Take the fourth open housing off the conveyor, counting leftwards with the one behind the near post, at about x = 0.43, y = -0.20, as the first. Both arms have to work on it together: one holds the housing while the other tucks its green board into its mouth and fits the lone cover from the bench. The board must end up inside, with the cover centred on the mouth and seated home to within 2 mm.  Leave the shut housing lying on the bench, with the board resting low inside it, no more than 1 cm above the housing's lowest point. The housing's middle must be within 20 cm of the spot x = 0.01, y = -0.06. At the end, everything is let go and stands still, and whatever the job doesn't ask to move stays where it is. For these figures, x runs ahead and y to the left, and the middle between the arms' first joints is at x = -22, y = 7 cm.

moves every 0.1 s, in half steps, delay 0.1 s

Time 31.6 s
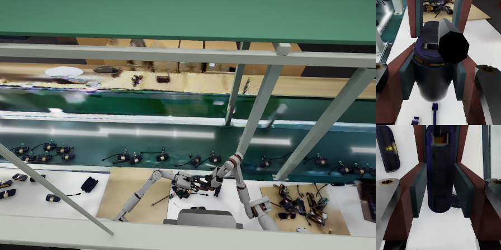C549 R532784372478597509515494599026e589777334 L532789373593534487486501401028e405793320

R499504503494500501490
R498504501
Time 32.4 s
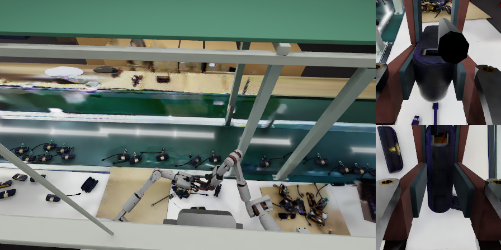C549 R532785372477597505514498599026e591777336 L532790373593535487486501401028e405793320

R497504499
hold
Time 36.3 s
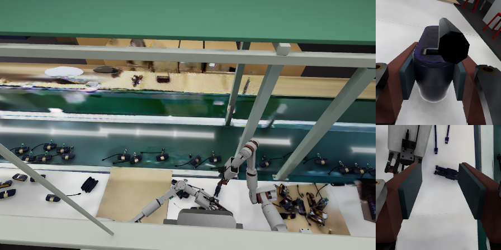C549 R547762372477597505514498599037e594764348 L559815343585535460470470409028e425795318

L500500500500500500538e492496511
L500500500500500500533e490496512
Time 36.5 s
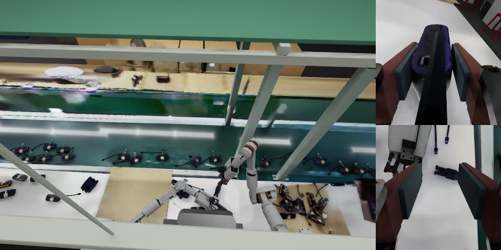C549 R547762372477597505514498599037e594764348 L559815343585535460470470409042e425795318

L497500499501500502514
L495488503
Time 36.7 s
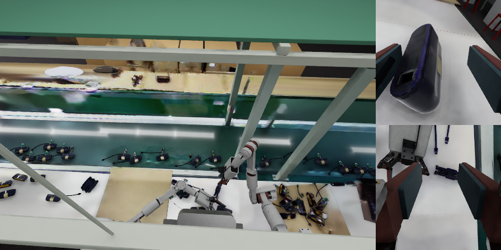C549 R547762372477597505514498599037e594764348 L559815344585535461470470409064e424795319

L489480506
L479450511
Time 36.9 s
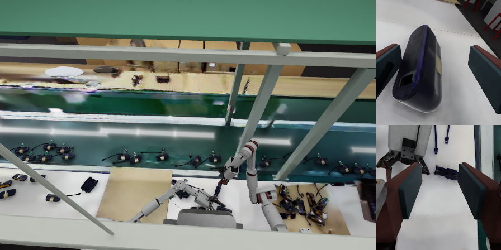C549 R547762372477597505514498599037e594764348 L558814344585536461471470409065e424795319

L469422514
L468414517
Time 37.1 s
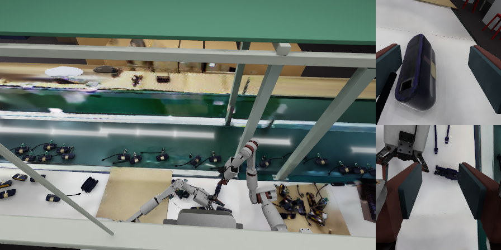C549 R547762372477597505514498599037e594764348 L556807344584536460470470409065e422794321

L468416517
L482450509
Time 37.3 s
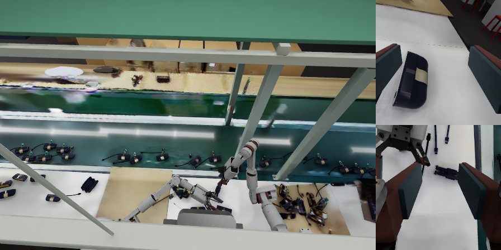C549 R547762372477597505514498599037e594764348 L552798346585536460470470409065e420793323

L496488502
hold
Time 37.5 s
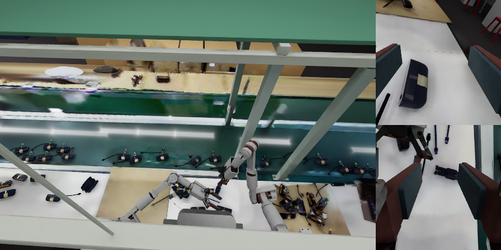C549 R547762372477597505514498599037e594764348 L551793348585535461471471409065e419792325

hold
hold
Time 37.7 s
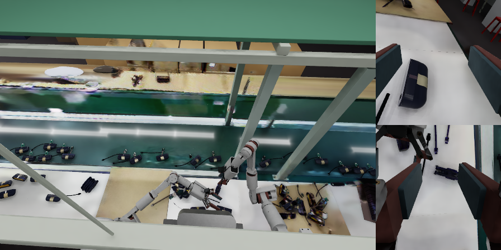C549 R547762372477597505514498599037e594764348 L551794348585535461470471409065e419792325

hold
hold
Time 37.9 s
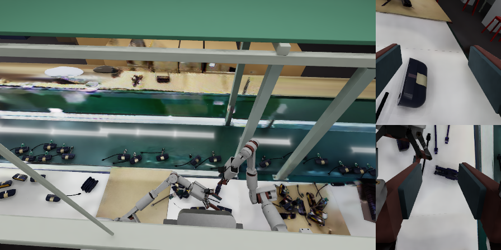C549 R547762372477597505514498599037e594764348 L551794347585536461470471409065e418792325

hold
hold
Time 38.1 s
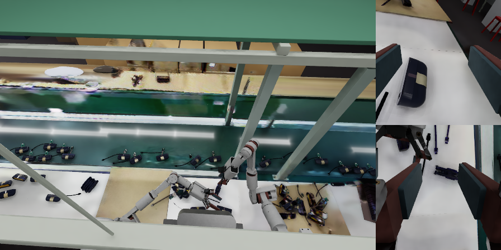C549 R547762372477597505514498599037e594764348 L551794347585536461470470409065e418792325

hold
hold
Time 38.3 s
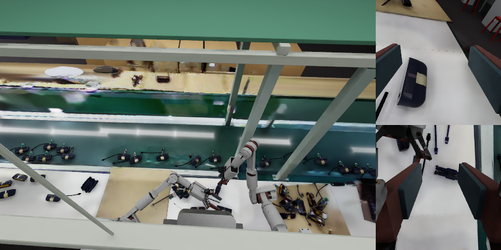C549 R547762372477597505514498599037e594764348 L551794347585536461470470409065e418792325

hold
hold
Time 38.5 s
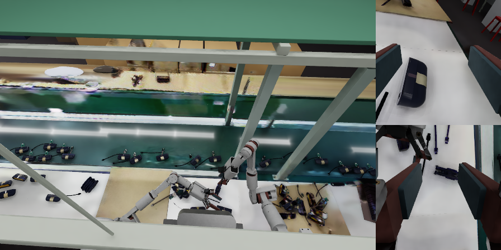C549 R547762372477597505514498599037e594764348 L551794347585536461471470409065e418792325

hold
hold
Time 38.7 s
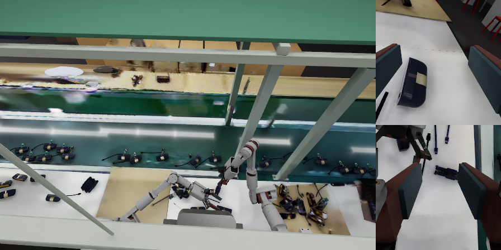C549 R547762372477597505514498599037e594764348 L551794347585536461471470409065e418792325

hold
hold
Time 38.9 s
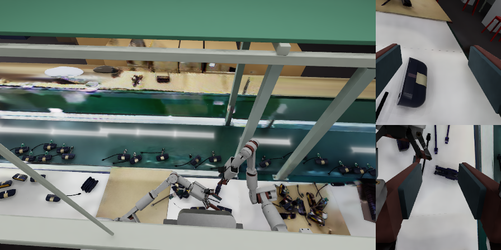C549 R547762372477597505514498599037e594764348 L551794347585536461470470409065e418792325

hold
hold
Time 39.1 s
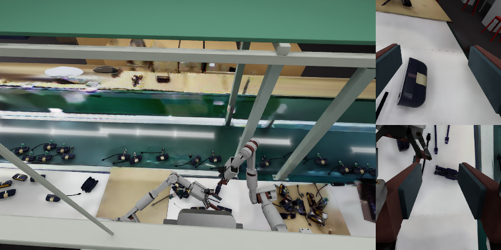C549 R547762372477597505514498599037e594764348 L551794347585536461471470409065e418792325

done
